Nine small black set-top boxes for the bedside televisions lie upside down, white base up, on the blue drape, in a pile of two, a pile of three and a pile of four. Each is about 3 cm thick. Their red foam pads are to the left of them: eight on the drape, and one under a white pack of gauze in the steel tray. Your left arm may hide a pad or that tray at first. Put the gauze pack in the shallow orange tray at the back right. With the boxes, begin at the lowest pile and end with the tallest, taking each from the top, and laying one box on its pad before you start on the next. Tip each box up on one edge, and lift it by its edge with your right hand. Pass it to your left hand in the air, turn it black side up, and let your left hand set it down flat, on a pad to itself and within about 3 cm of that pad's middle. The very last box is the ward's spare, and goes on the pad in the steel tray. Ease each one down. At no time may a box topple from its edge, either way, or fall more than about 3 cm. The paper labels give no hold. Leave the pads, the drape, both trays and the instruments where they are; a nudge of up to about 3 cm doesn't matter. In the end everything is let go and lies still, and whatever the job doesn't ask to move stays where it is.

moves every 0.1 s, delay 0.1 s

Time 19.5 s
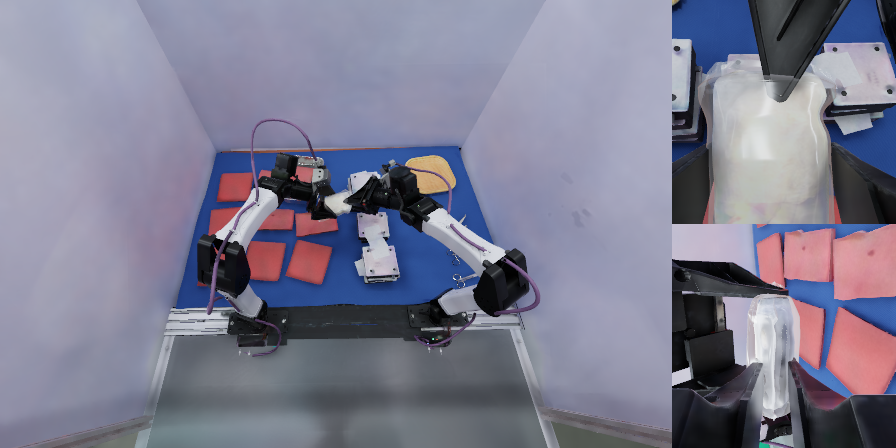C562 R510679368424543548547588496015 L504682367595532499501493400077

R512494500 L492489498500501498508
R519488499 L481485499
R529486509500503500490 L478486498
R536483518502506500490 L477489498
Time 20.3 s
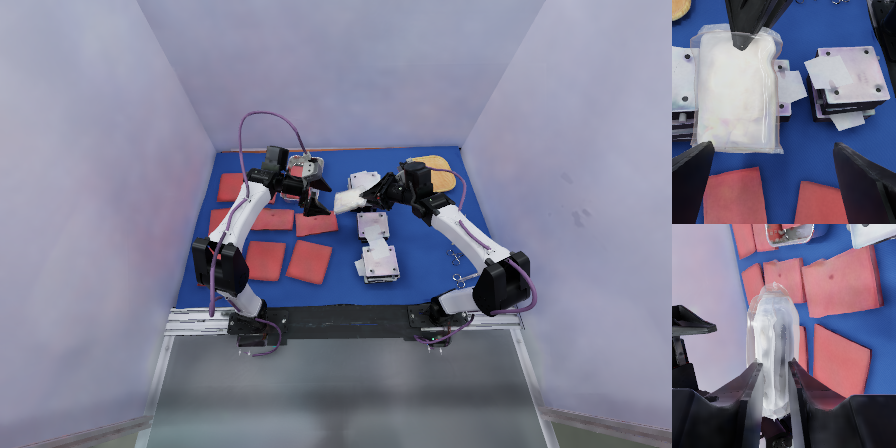C562 R525681376432548555549586485015 L498675367595530498499495400081

R520483525505504500490 L498510500
R520491527503505500490 L499515500497501500494
R521493529503505499490 L501520501496501500495
R528493535503508499490 L502524501496501500500
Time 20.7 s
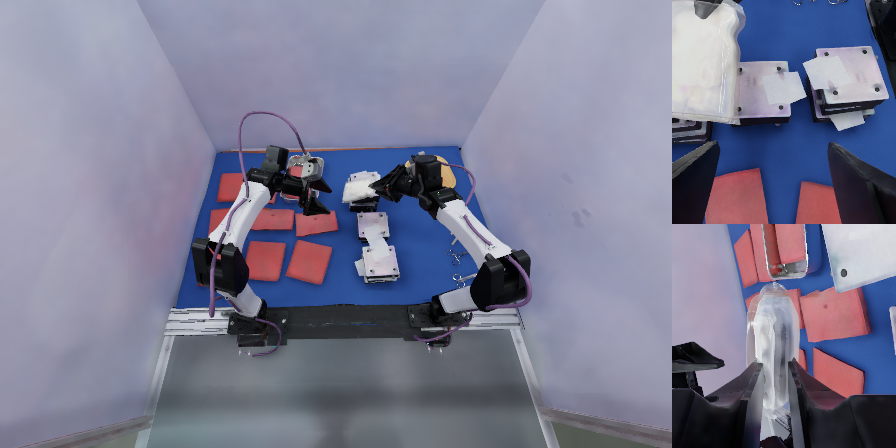C562 R532680384437548561548586482015 L499674366596529497498497400075

R523490529504506500490 L502525501496500500500
R523489529504506500490 L502528501495500501495
R524490531505507499490 L503528502496500501495
R529490537506509499490 L504528502496500501500
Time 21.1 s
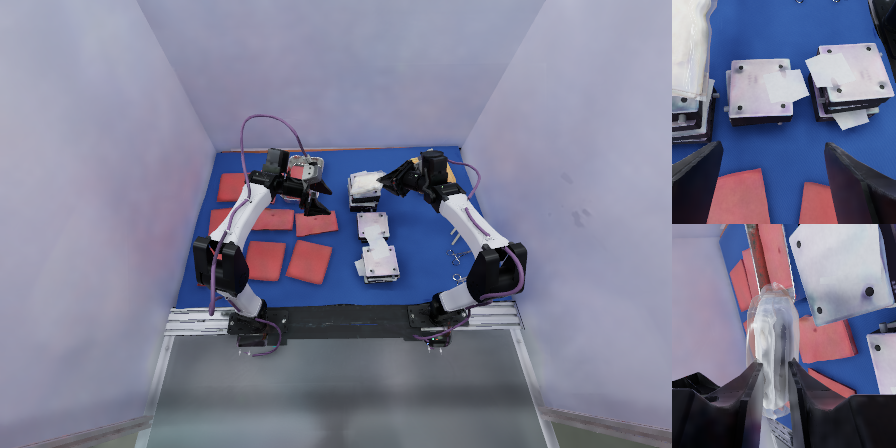C562 R540682392443550565547585476015 L499677367596529497498497400070

R525490532506508499490 L503527501495500501500
R526489532506508499490 L504528500495500501500
R527487535507508499490 L505529501495501501500
R532486540508510498490 L506532500494501501500
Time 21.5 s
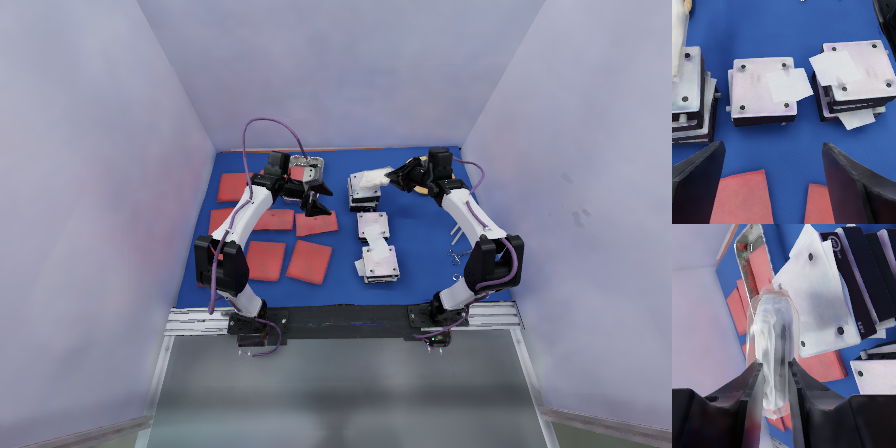C562 R548685400450552569546584471015 L499680368596528498498498400068

R527487534508508499490 L505529500494501501500
R528489533507509498490 L504532500494500501494
R529489534507509498490 L504532500494500502494
R535489539507511498490 L505534499494500502495
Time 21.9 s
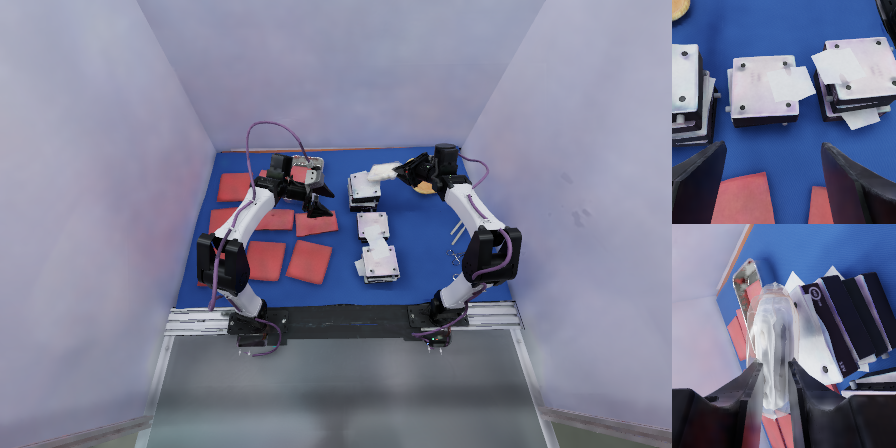C562 R556687407457552574544583467015 L501683368596528497498499400065

R530488534507509499490 L505530499494500502500
R531489533507509499490 L505532500494500502500
R531489533507510499490 L504533501494500502500
R536489537507511499490 L504536501494500502500
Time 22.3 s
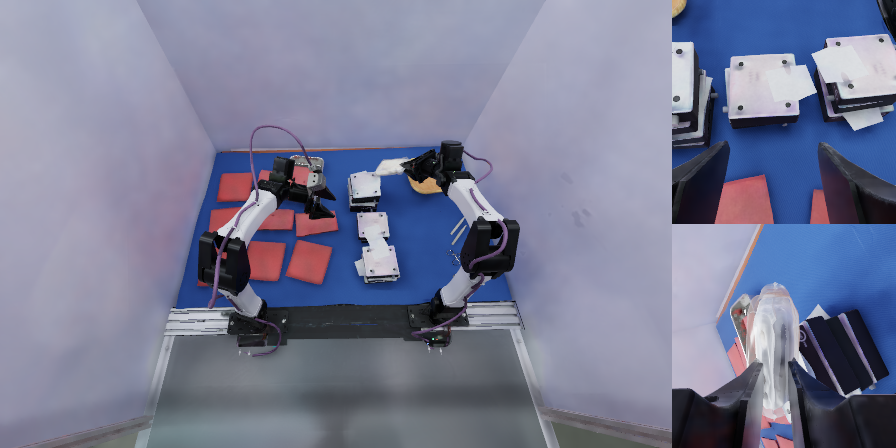C562 R564690415465553577543582463015 L502686368596527497497499400062

R531488532507510499490 L504534499493500502500
R533490531507510499490 L504533499494500502494
R534491532507511499490 L505532499494500502494
R538491536507512499490 L505534499494500502495
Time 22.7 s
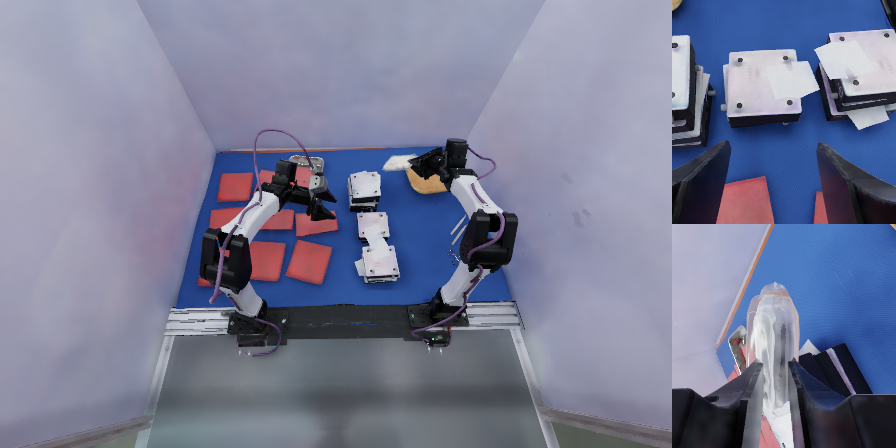C562 R573693422473553580541582459015 L503690369596527496497498400059

R533489531507510499490 L504533499494500502500
R535491530506510499490 L503534499494499502500
R536491530506511499490 L504533499494499502500
R540492534507512499490 L504535498494500502500
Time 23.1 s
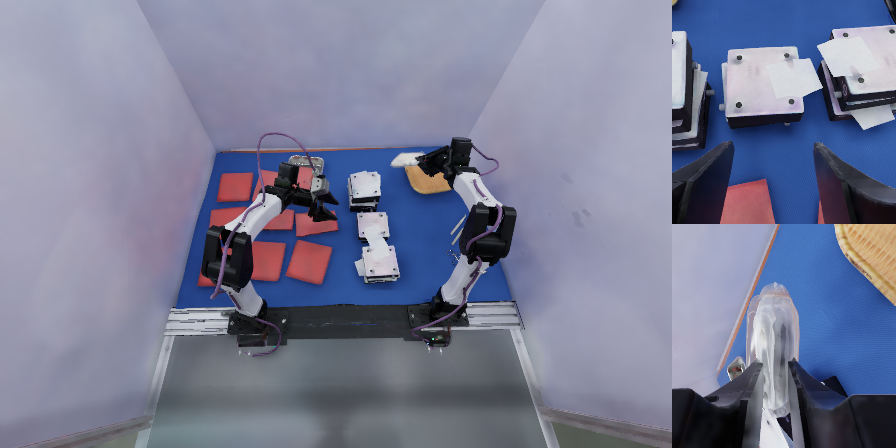C562 R582696429481554582538581456015 L504693369596527496496498400056

R535492528506510499490 L504532499495500503500
R536496526506511499490 L504533498494500503494
R537496527506511498490 L504533498495499503494
R541497531507512498490 L504536498495499503495
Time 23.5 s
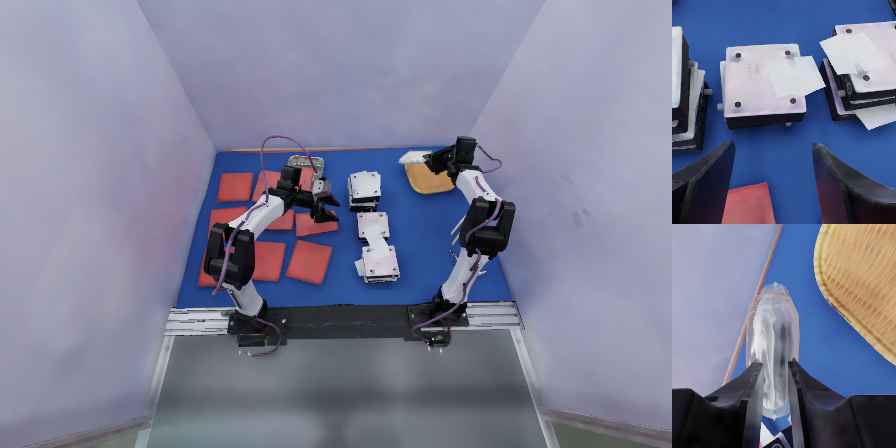C562 R591701435489555583535580452015 L506696369596526495496498400053

R535494527507510498490 L503534498494499503500
R535500524507510499490 L504537499494499503500
R531502521507509499490 L504537499494499503500
R527499522507508499490 L504537498495499503500
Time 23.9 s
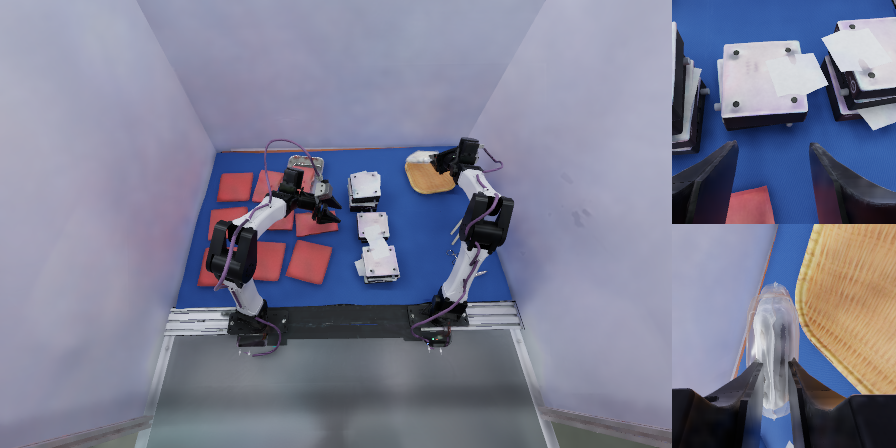C562 R600706440497555584532580449015 L507700369597526495495498400050

R520502519506506498490 L505536498495499503492
R514500517506504498490 L504534498495499503492
R509497515506503498490 L504533498495498503494
R507496514506502498490 L503532498495498504500
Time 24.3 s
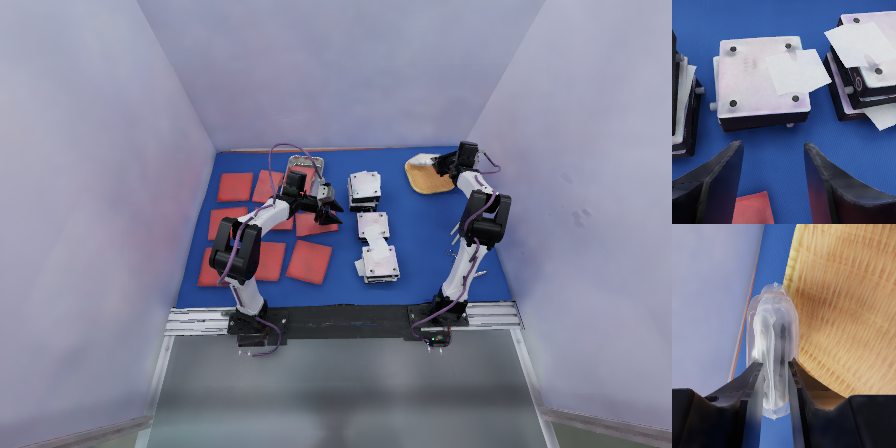C562 R604713442501556583530579447015 L509704370597525494494498400043

R506495512506502498490 L502531497495498504500
R505496511505502498490 L501529498495498504500
R504496510505502498490 L500529498495498504500
R504499509504501498490 L500529498494498504500
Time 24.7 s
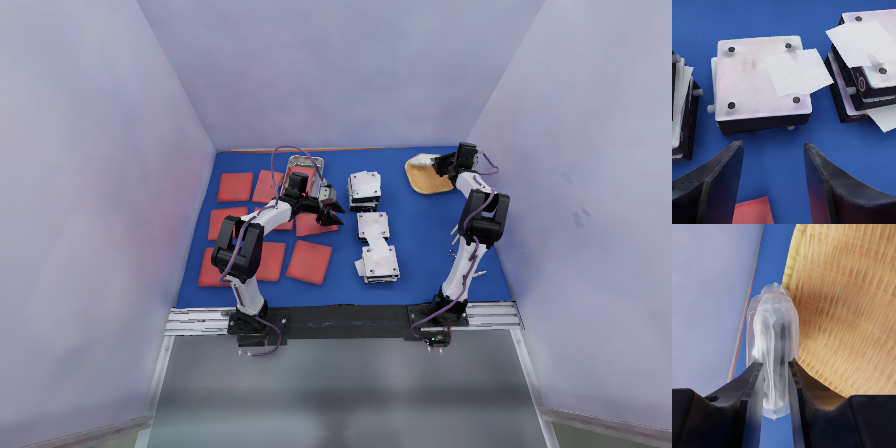C562 R605715443502555584530579447015 L510706370597524493493498400042

R504502508503501498490 L500530497494498504500
R504504507 L501529497494498504500
R503502507 L500528496494498505500
R504499506502501498490 L499526496494498505500
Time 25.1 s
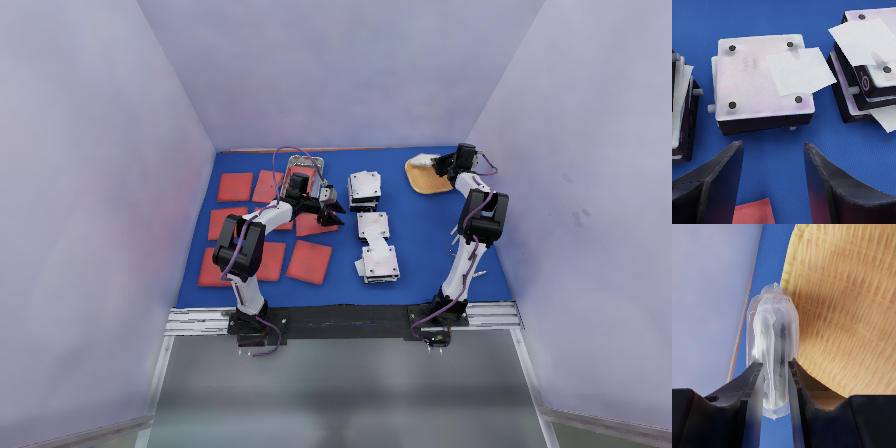C562 R605716444503554584530580448015 L511707370597524493493498400042

R504498505 L498526496494497505500
R504498505 L498526497495497505500
R504498505 L498526497495497505500
R504498505 L498523497495498504500
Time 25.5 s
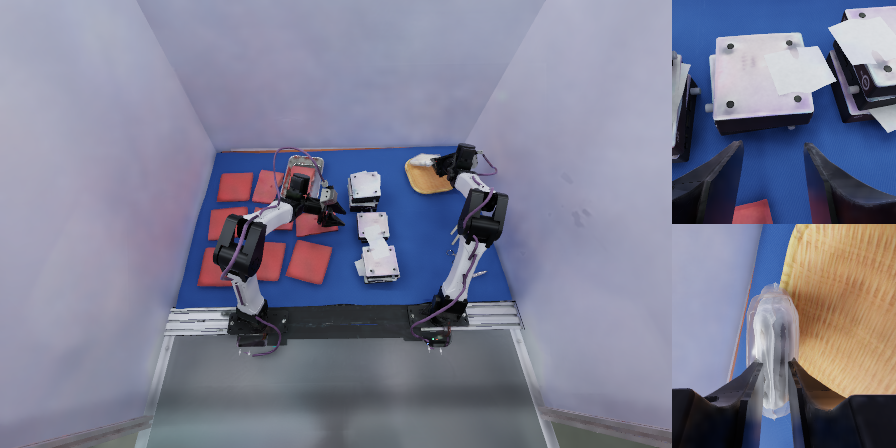C562 R605716444503554584530580448015 L511709369597525493494497400042

R503497505 L498515499497498503500
R503497504 L499506500
R502497504
R502497503 L500497501
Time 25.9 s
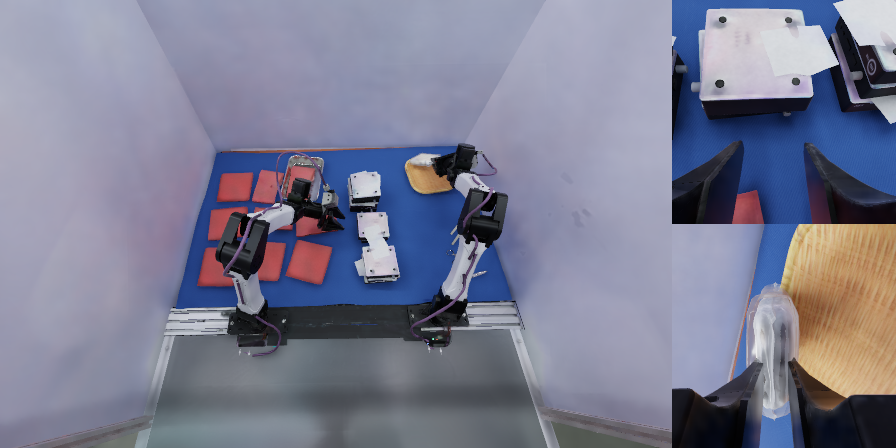C562 R606717445504553585530580448015 L510714369596528494496492400042

R501497502 L500497500
R501498500 L500497500
R500498500 L500497500
L500497500
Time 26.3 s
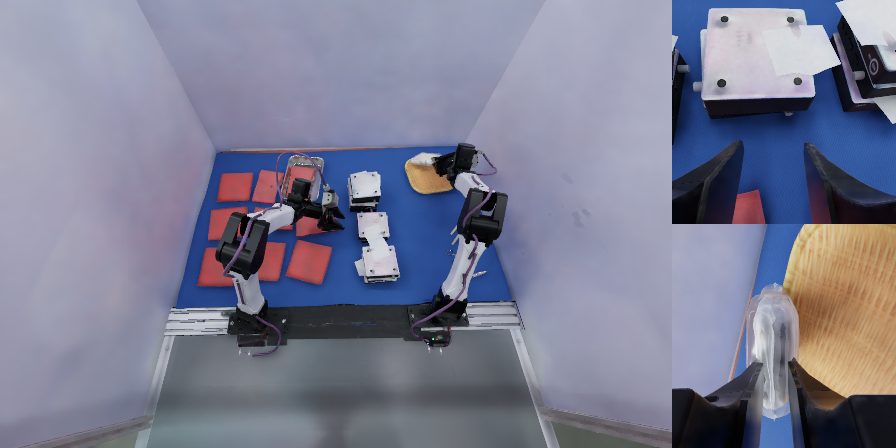C562 R606716446505553585531580448015 L510714369596528494496492400042

R499498500 L500497500
R500498500 L500497500
L500497500
L500497500
R499498500 L500497500
R499498500 L500497500
L500497500
L500497500
L500497500
L500498500
L500498500
R501503500498500498490 L500498500
R503507500494500496490 L500498500
R504508497493500495514 L500498500
R505510493492500495500 L500498500
R505519485490500495517 L500498499
R506523480488500495506 L500498500
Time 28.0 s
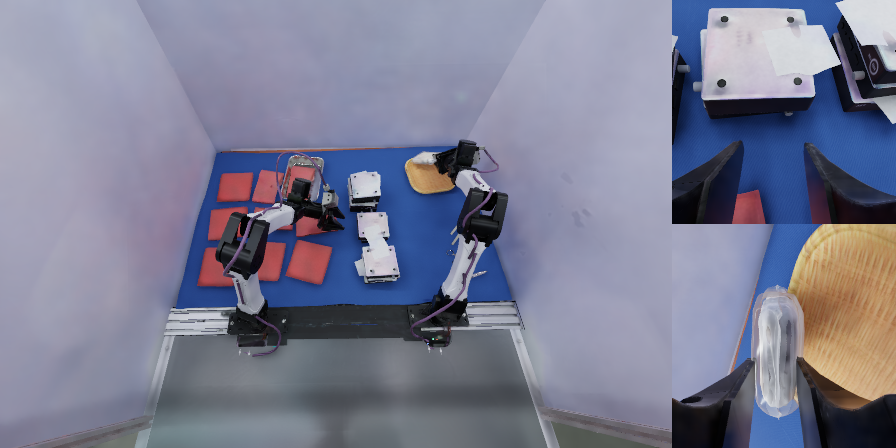C562 R608715446507554584535577447028 L510714369596528494496492400042

R509524477487500494517 L500498500
R510525474486500494514
R510524473485501493520
R512523472485501493511
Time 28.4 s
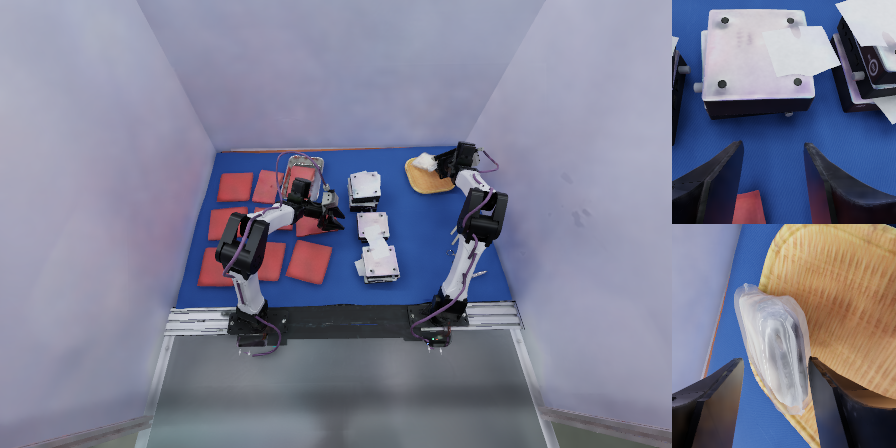C562 R609719443509560579540570441046 L510714369596528494496493400042

R513519473485501493514
R513516474486501494507
R511498477492501497505
R508481480499501500500
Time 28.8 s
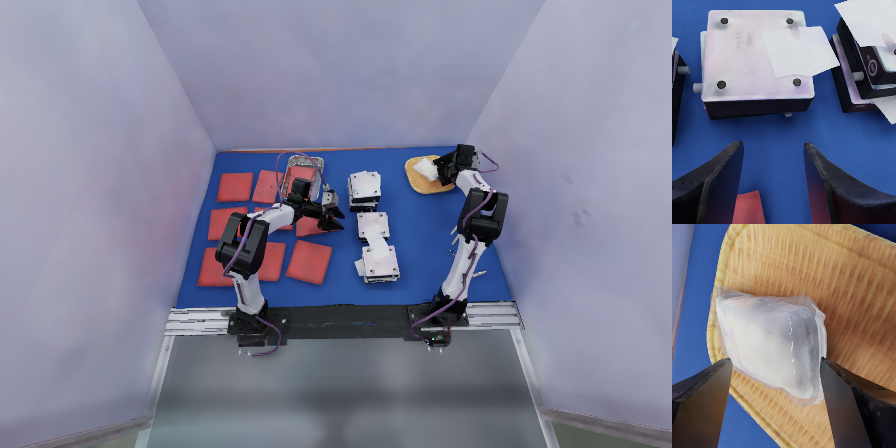C562 R611725438513568572544561434061 L510714369596528494496493400042

R507464481504501504500
R505453478506501506500
R493454472507495507500
R480463465505490508500
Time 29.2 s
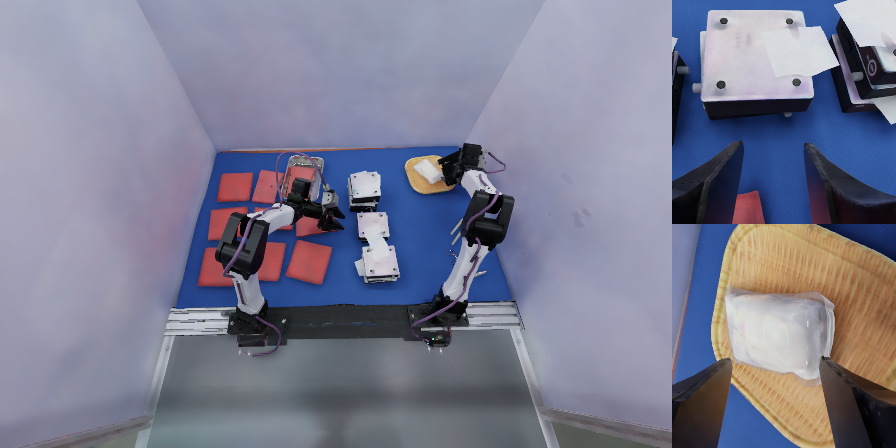C562 R613717435513566574544563436061 L510714369596528494496492400042

R472478463503488508500
R466488464503484507505
R464493463504483506505
R462495461505481506500
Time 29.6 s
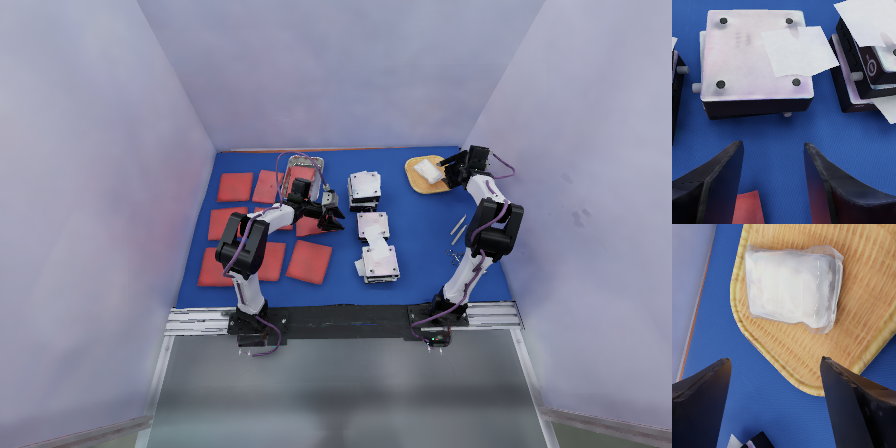C562 R608711425502565576545567441064 L510714369596528494496492400042

R470492471505485505500
R469490473507484505500 L502502501
R468491472508483505500 L504504503
R462497464507481506500 L505507504
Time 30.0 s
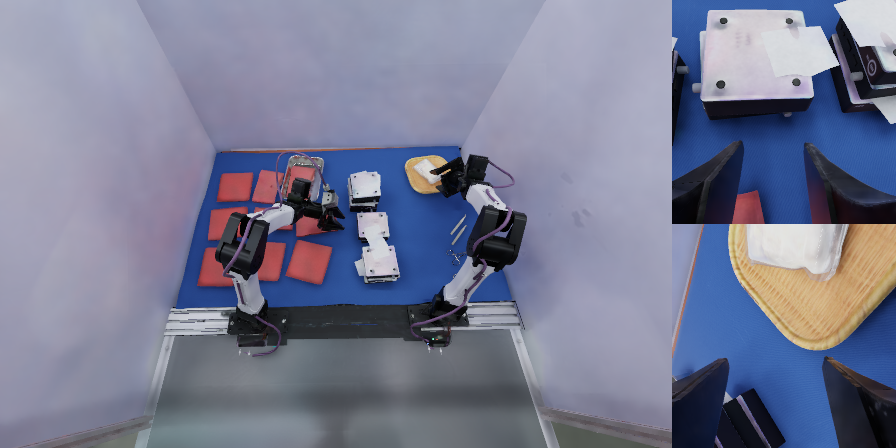C562 R600711416489563577550570449065 L510714369596528494496492400042

R469496471506485505500 L505507504
R468494472507484505500 L508512505
R466495470507483505500 L510517506
R461499463507481505500 L512521507
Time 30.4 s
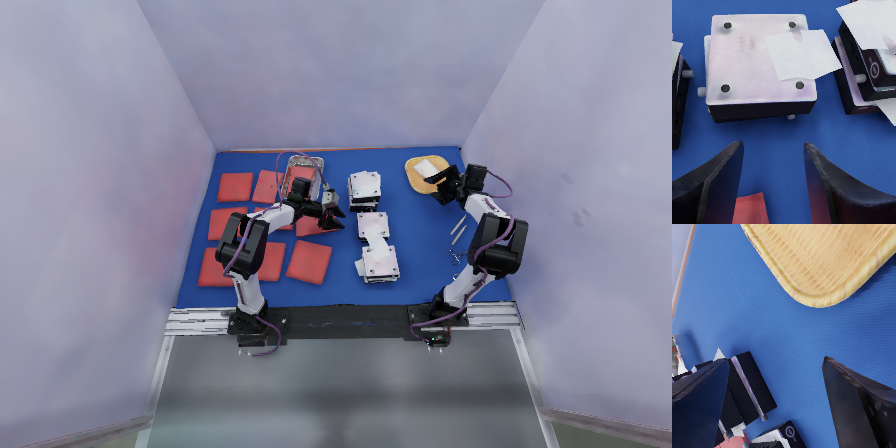C562 R593712408477560577552574458065 L511713370596527494496495400042

R466499469506484505500 L510522506
R464499469506483505500 L510524506497499501500
R463500469507483505500 L510524507
R459504462506481506500 L512525508
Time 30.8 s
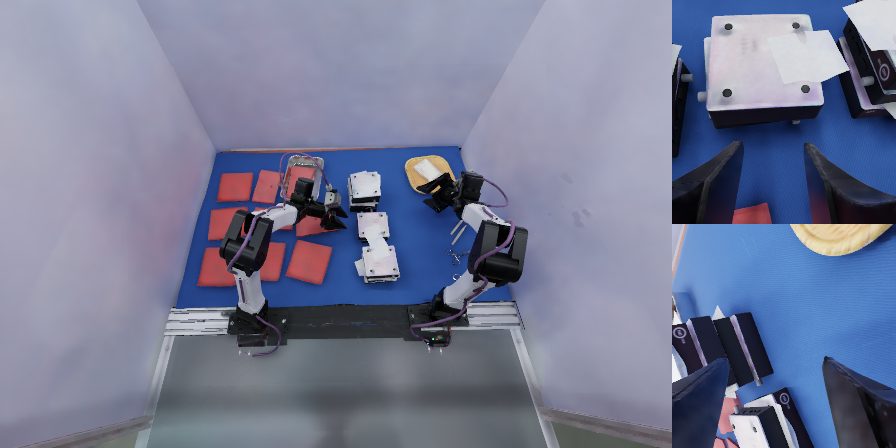C562 R585714399465556575555577468065 L513715371596526493495494400042

R465502468506484505500 L511524507
R465501469506483505506 L509522506
R465502468507483505506 L507520505
R460506462506482506500 L507519506
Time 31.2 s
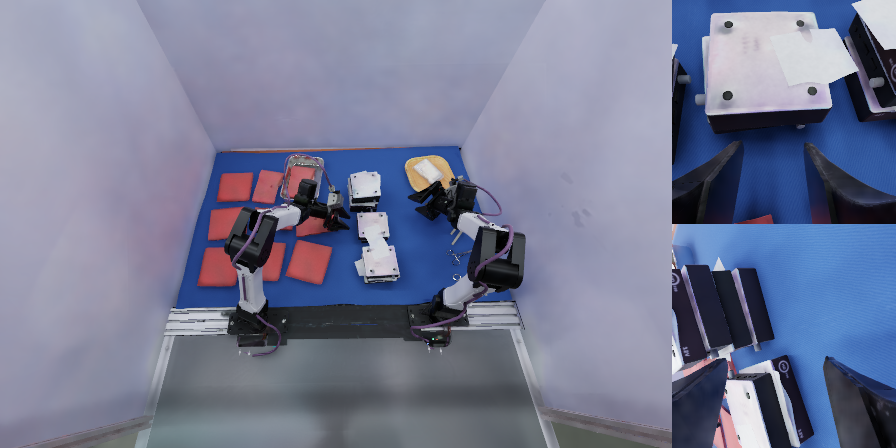C562 R576716391454552572556580478069 L516718371596526493494494400042

R465505467505484506500 L506519505499498502500
R466506469505485506500 L505519505498498503500
R469506473506486505500 L504518504498498503500
R469508472505487505500 L503517504498498503500
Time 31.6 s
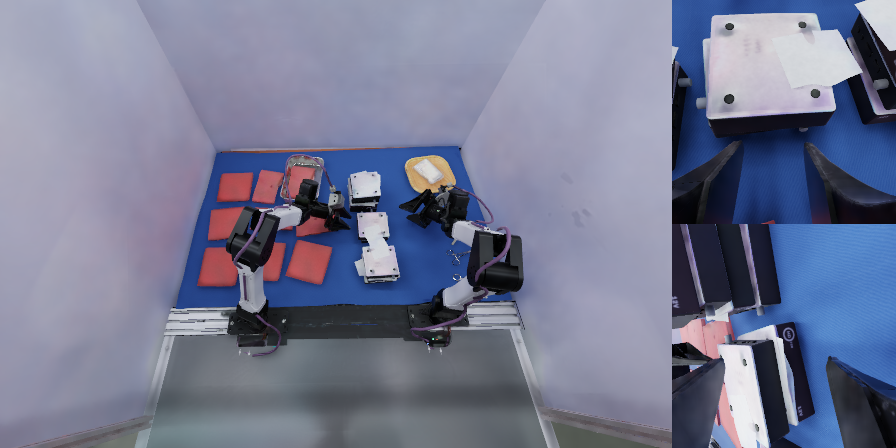C562 R567719383443548567555583487071 L517719372596525492494494400042

R471507473505488505500 L502518503498498503500
R476505478504489504500 L502519502498498503500
R483503482503492504500 L502517502498498503500
R485504485502493504500 L501511502499498502500
